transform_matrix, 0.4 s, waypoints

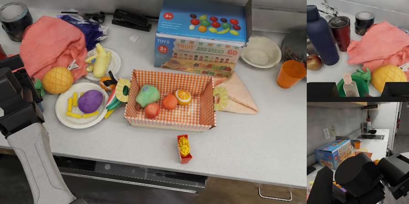R 505 419 130, 71 52 -47, 58 -81 -3, 24. Camera 156 -1 769, 50 6 -86, 13 -99 0
matrix: 0.396 0.583 0.710 0.505 0.255 -0.812 0.524 0.419 0.882 -0.026 -0.471 0.130; gripper: 0.024

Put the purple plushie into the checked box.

matrix: 0.496 0.236 0.836 0.511 0.015 -0.964 0.264 0.369 0.868 -0.118 -0.482 0.166; gripper: 0.074
